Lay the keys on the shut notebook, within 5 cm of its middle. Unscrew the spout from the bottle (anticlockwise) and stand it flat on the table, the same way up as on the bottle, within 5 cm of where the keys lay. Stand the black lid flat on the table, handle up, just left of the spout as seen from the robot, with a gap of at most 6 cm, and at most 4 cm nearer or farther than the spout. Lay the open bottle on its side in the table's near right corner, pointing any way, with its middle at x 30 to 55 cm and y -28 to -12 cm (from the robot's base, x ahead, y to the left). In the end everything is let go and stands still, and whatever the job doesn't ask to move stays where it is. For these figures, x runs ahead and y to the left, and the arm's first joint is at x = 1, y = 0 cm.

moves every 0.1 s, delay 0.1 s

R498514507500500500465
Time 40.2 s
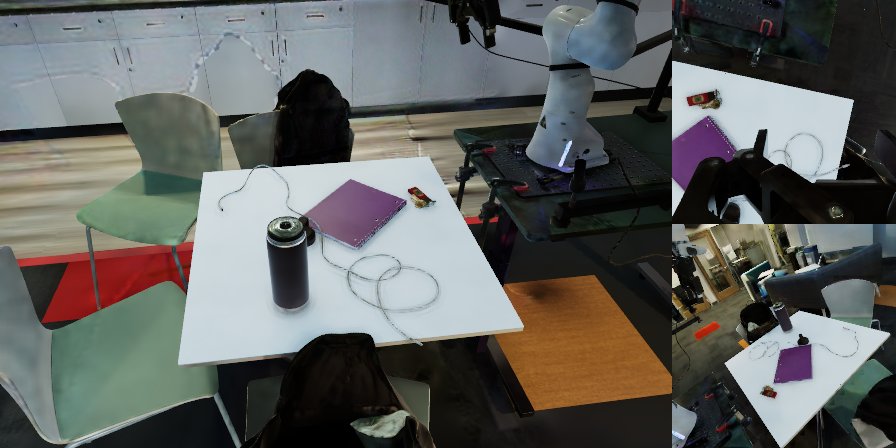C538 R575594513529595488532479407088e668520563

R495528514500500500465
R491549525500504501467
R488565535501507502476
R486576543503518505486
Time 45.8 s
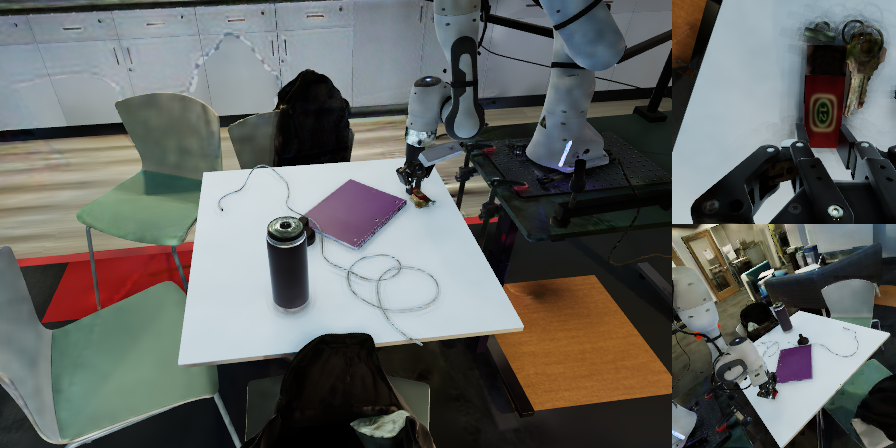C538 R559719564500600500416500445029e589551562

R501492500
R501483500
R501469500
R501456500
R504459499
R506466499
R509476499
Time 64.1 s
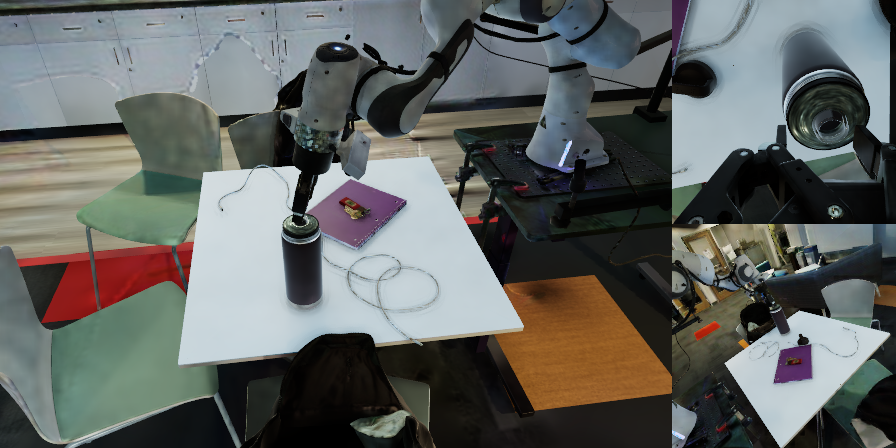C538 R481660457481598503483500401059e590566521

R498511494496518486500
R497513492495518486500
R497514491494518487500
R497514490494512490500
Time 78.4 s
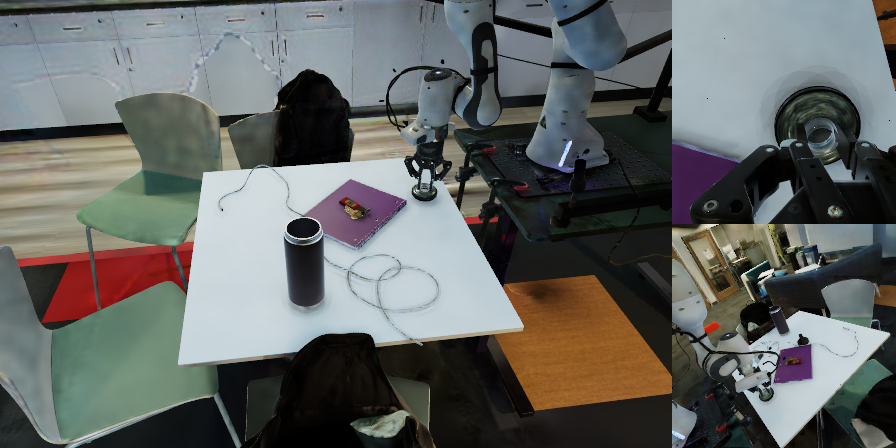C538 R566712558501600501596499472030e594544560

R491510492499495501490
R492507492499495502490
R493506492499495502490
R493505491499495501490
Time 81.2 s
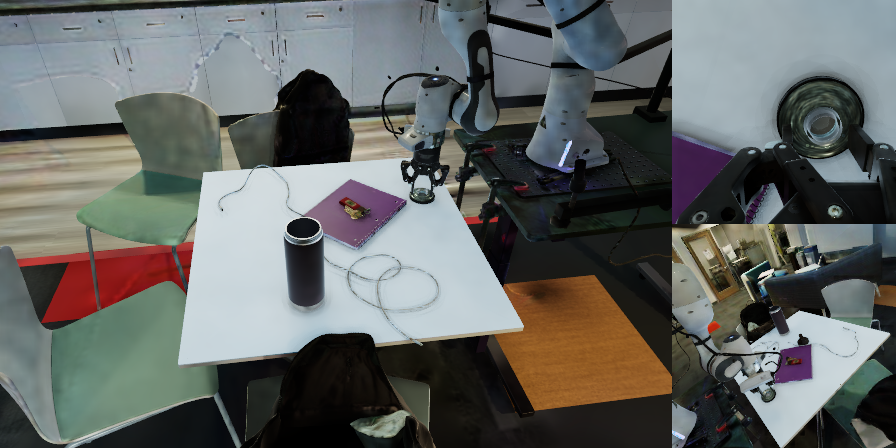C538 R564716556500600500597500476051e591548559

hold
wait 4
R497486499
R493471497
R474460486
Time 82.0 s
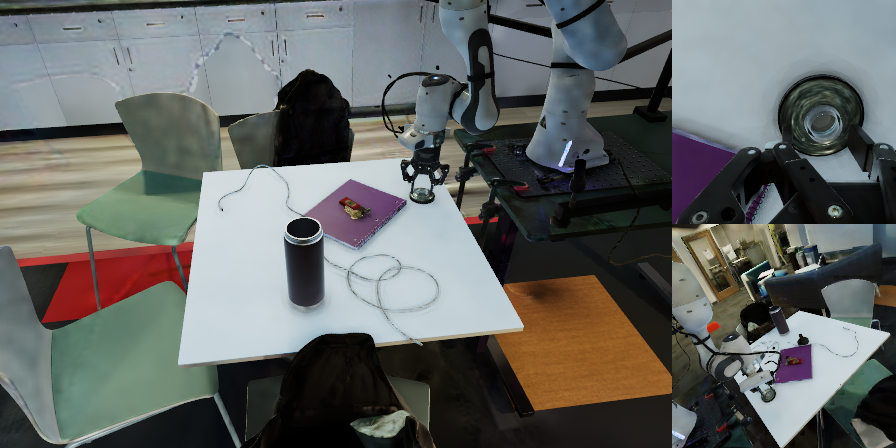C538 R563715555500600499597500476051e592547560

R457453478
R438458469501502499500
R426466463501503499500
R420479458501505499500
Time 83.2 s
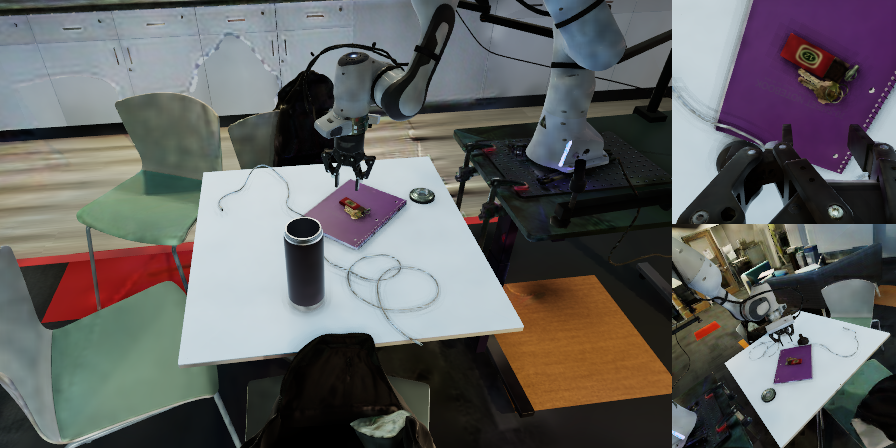C538 R504690525497600501596503473051e590549555

R418512446498504496500
R432515453498504497500
R444517460498503497500
R465520471498503497500
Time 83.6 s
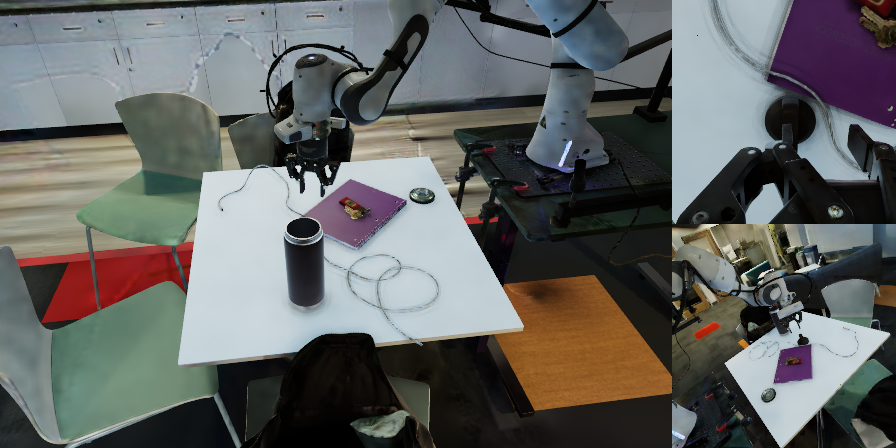C538 R482688514498600501596503472051e581563550

R480520478498502497500
R492519483498502497500
R498516485499502497500
R501514486499501497500
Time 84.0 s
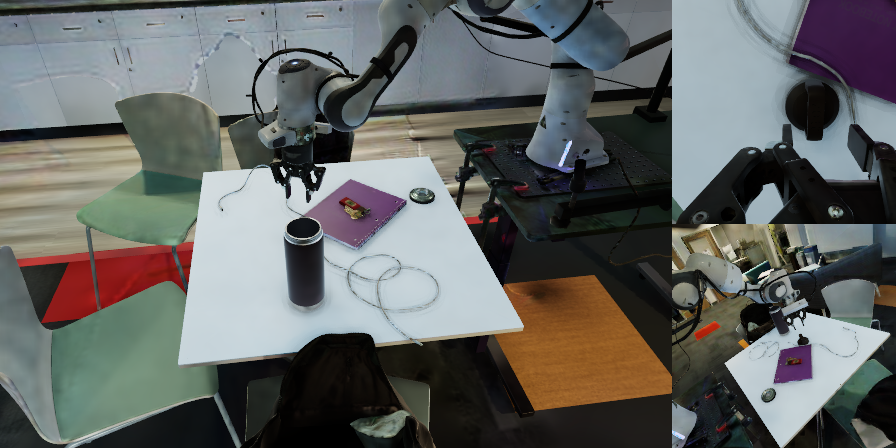C538 R475689511498600501596503471051e578571547

R502513486499501497500
R502511487
R500508492
R499504498
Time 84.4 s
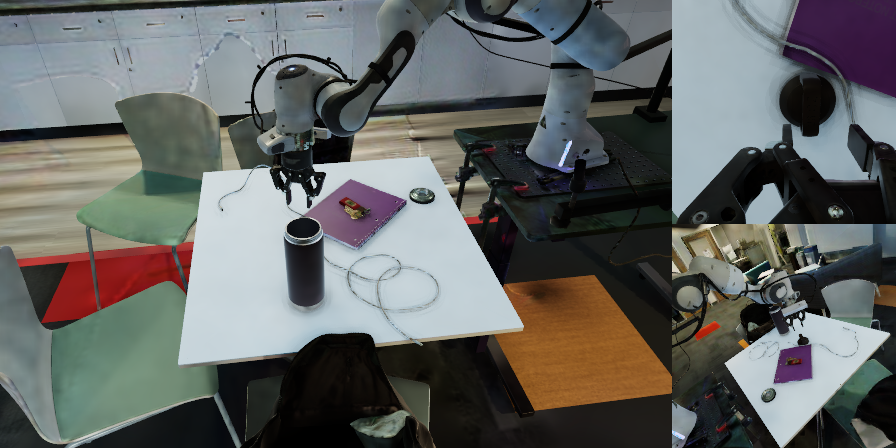C538 R476692508500600500596500471051e577574546

R498501502
R499498504
R500498503
R501498502
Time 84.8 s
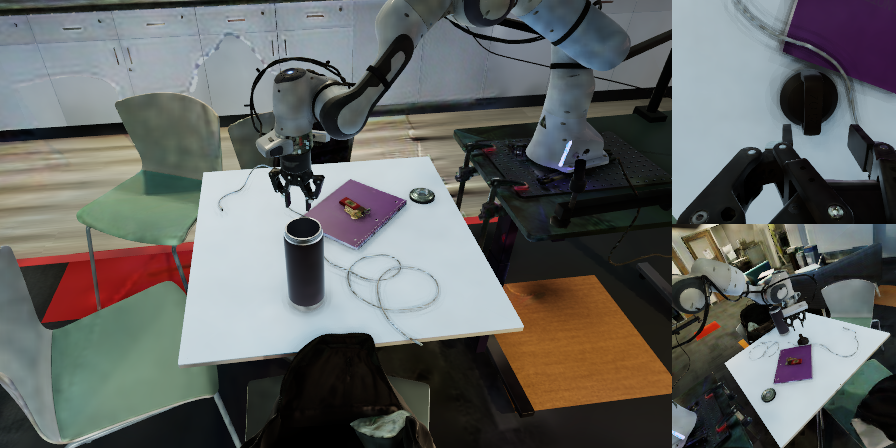C538 R475693507500600500595500470051e576576545

R502498501
R502499500
R502499500
R502499500
R502498501
R502498501
R502498501
R503513501
R503528501500498500500
R503540500500497500500
R500547499500496501500
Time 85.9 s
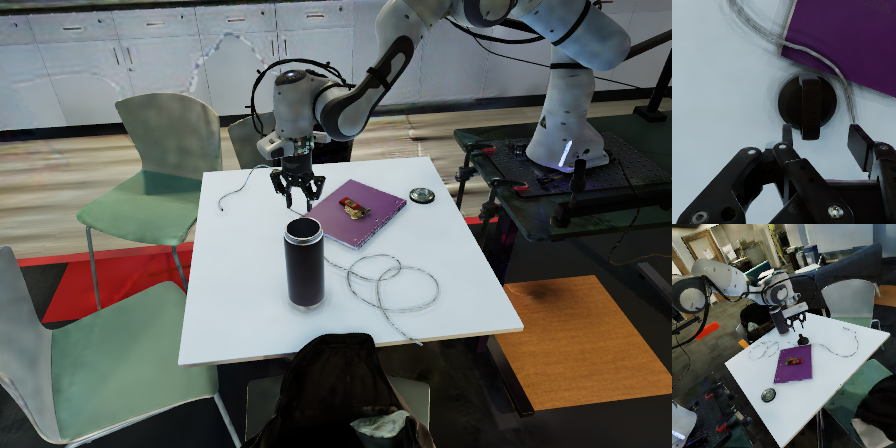C538 R477696508501600501595499470051e576577545

R496544498499496502500
R492536498499496503500
R489526498499497503500
R487518498499497504500
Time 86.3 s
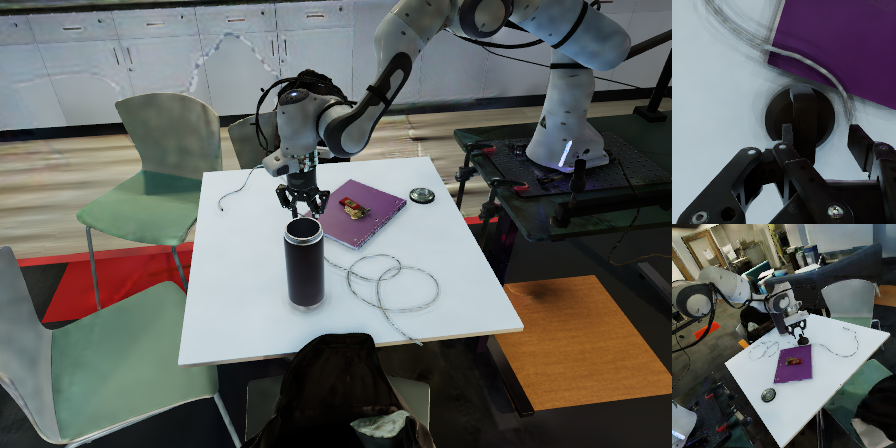C538 R479706508503600501596497471051e575582544

R487513498499497504500
R487511498499497504500
R488510498500497503500
R489509498500497503500
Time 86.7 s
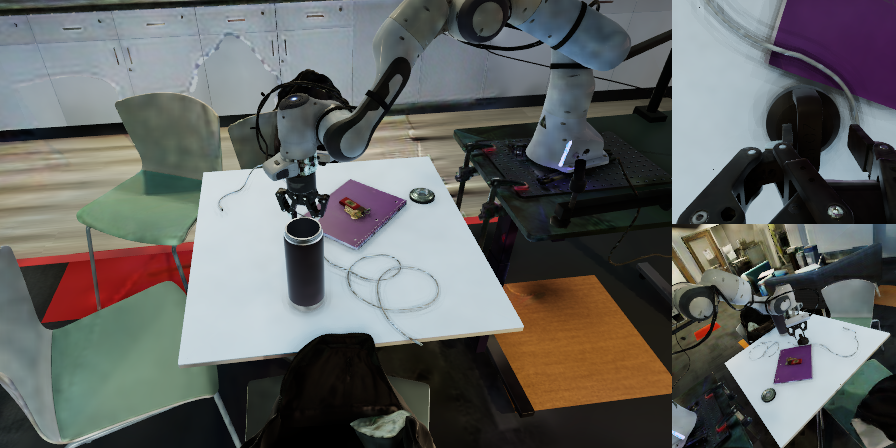C538 R479709508503600500596497471051e574584544

R490508498500497503500
R490508498500497503500
R491507499500497503460
R491507499500497503460
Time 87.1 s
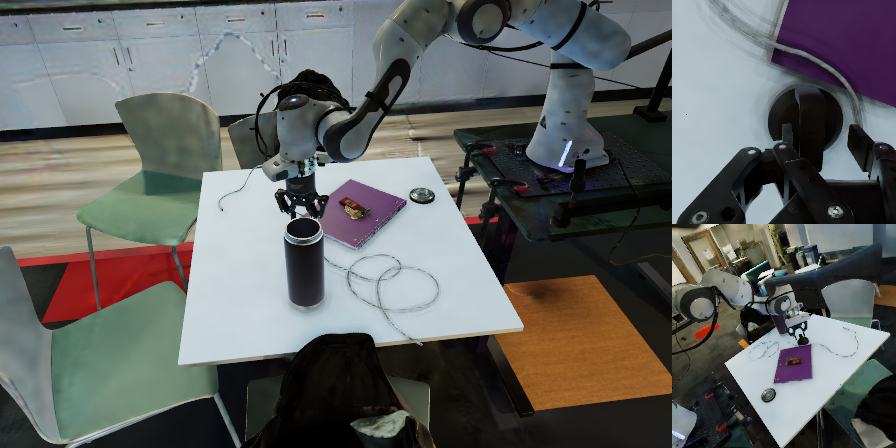C538 R478709508502600500596498471049e574585544

R494506499500498502460
R496503499499499501462
R498501499499500500471
R500498499499500500480
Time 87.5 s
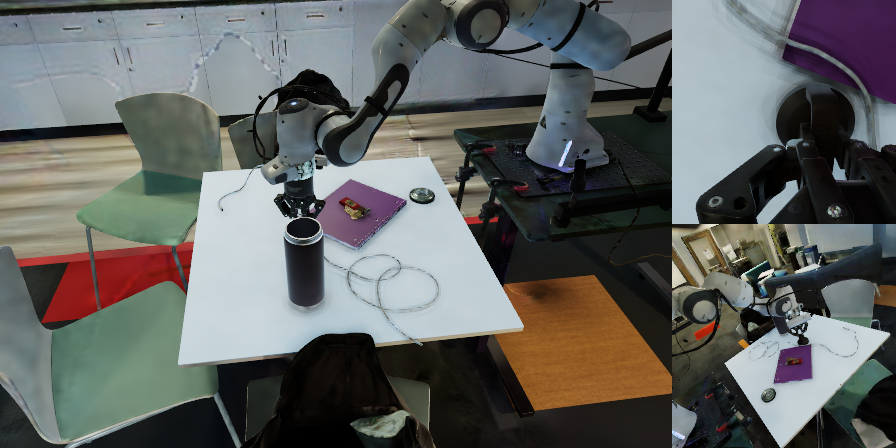C538 R476711508500600500596500473021e574587544

R501496499499500500480
R501496499499500500480
R501496499
R502496500
R502496500
R502496500
R502487500
R502477500
R503462500
R505450500
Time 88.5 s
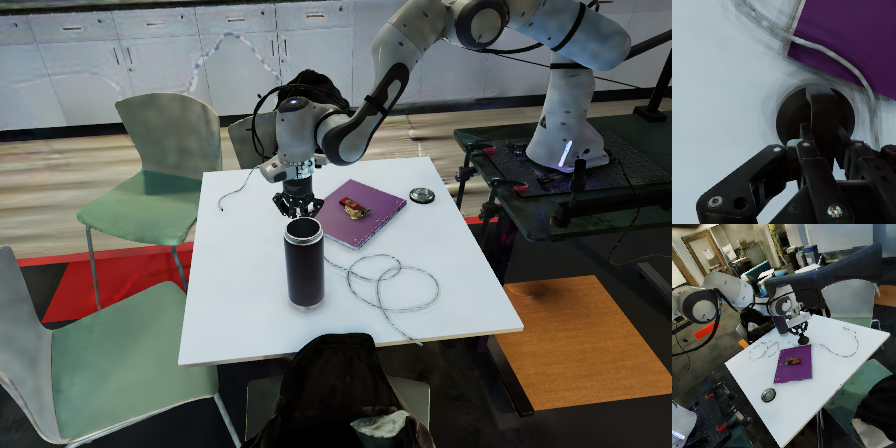C538 R475710508499600500596501474021e574587544

R509457501
R514470503500501496490
R517484504500501496490
R517493503500501496490
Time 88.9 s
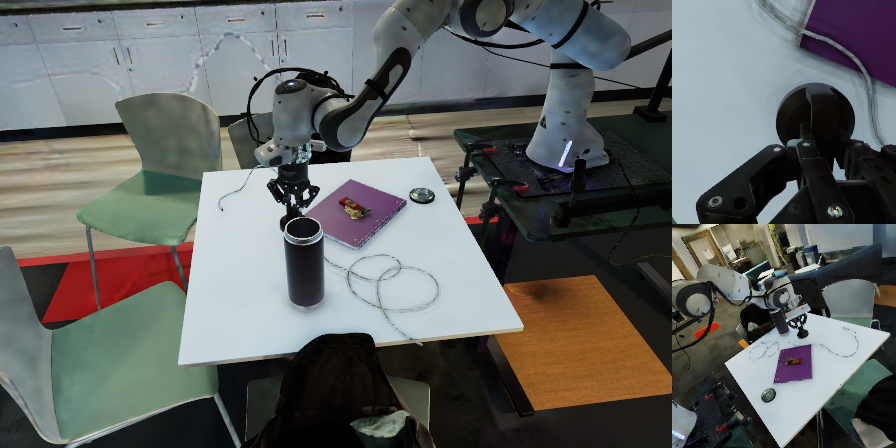C538 R472699507496600500597504474021e575581544

R516496503500501496490
R514495503499501496490
R512494502499502497490
R509494502499501497490
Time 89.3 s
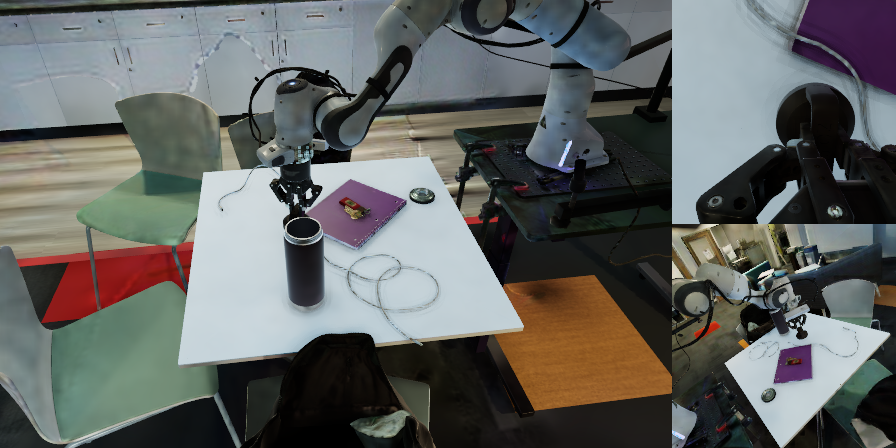C538 R474699508498600500597502474021e576579544

R506495500
R503498499
R501500498
R499502499
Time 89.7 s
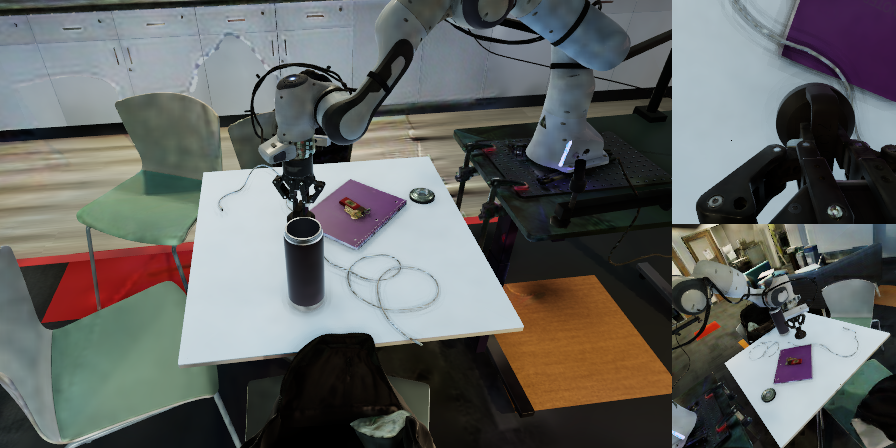C538 R477697508501600500596499474021e576577546

R499503499
R498502500
R497502500
R497502500
R497502500
R497502500
R497502500
R497502500
R511502503500501501490
R525502506500502501490
R547501512500507501490
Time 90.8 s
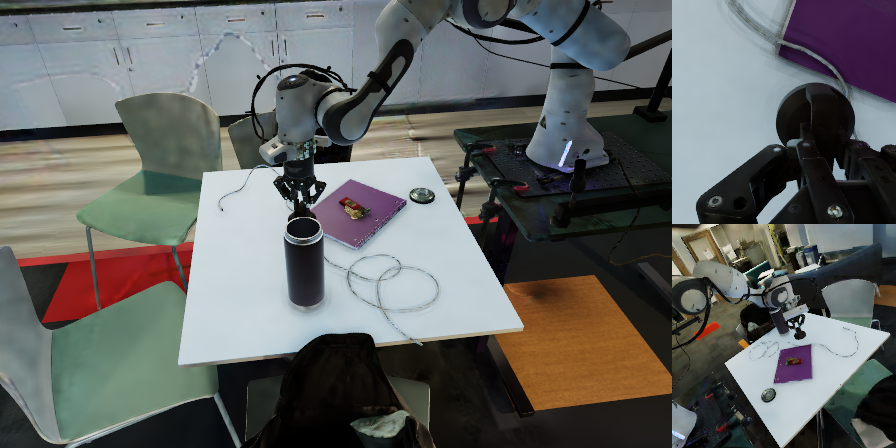C538 R478698508501600500596499473021e576576546

R566497517501511501490
R583492523501515501490
R593488526501517500490
R600485528501519500490
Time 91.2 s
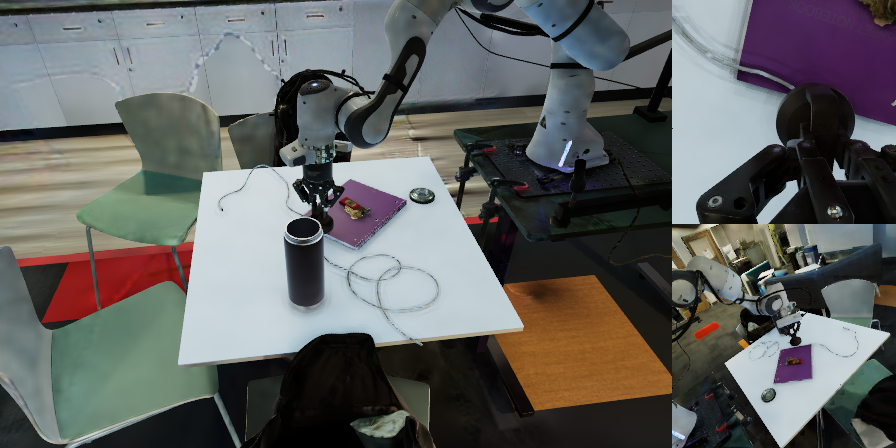C538 R491701510501600499593499464021e580567547

R602485529501520501490
R603484529501520501490
R602485529501520501490
R601485527501520502490
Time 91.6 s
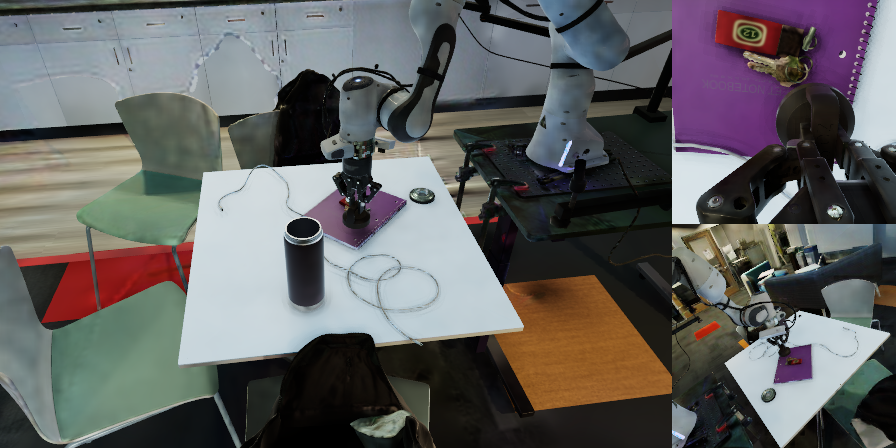C538 R517701517502600499585498447021e589552549

R598485526501520502490
R597488524501517502490
R596489523501513502490
R588495521501509502490
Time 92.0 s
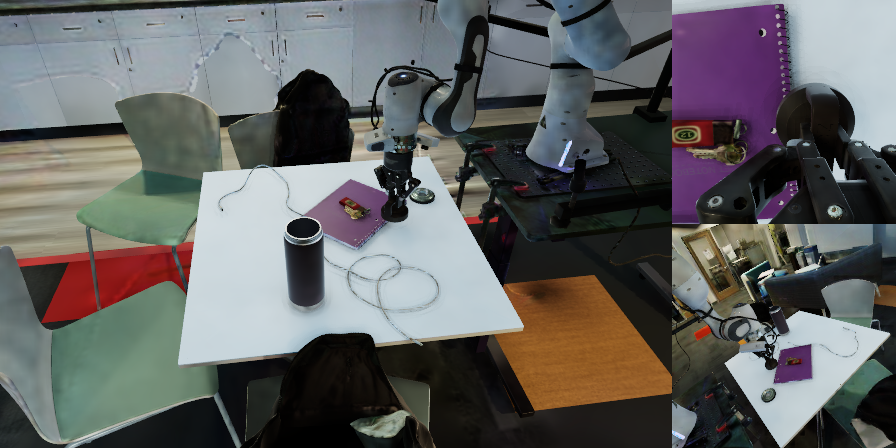C538 R543702524502600499574498433021e598542549

R581500519501505503490
R559507513500503503490
R539512508
R520513503
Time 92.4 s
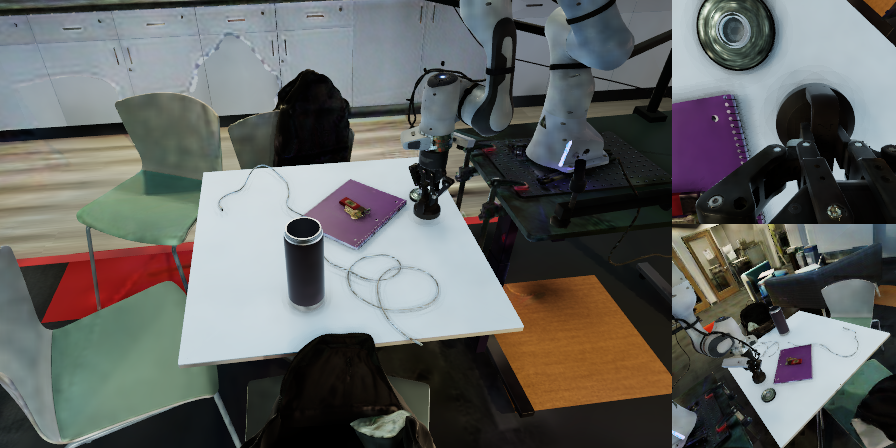C538 R565705530502600500570499429021e602538546

R508514500
R503512498
R501510497
R499507497
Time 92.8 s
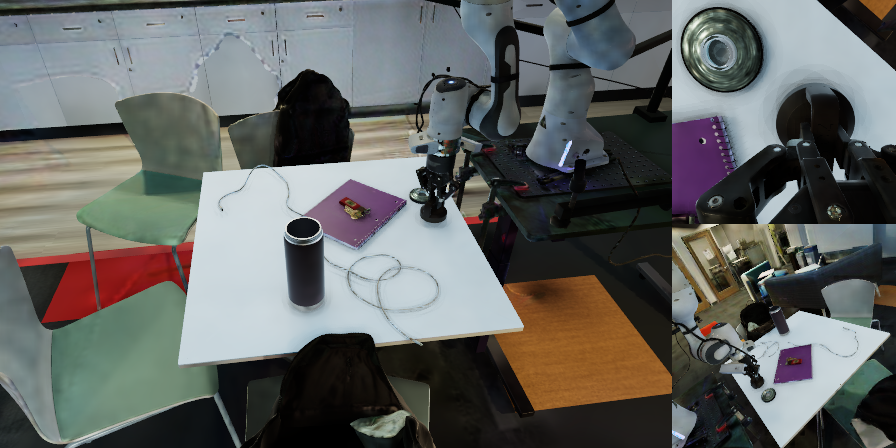C538 R569708531501600500570499428021e600541544

R498505497
R498503497
R498501496
R498500496
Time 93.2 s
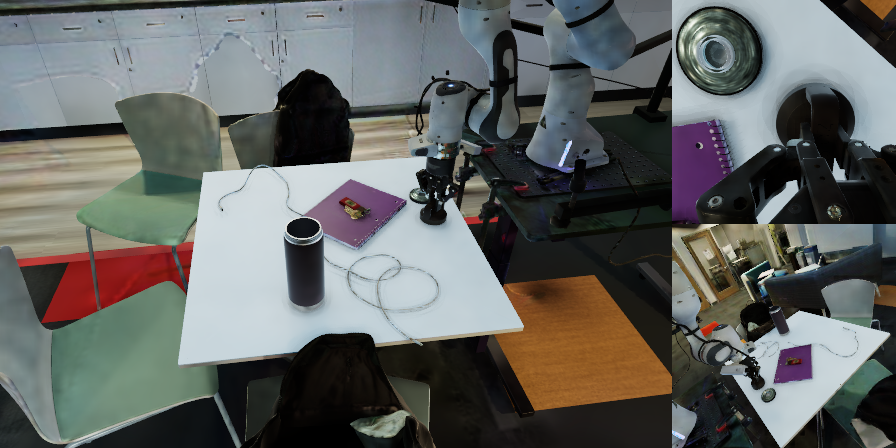C538 R569710531501600500570499428021e598542543

R498499496
R499499496500500501524
R500499497500499501524
R500499498500499501524
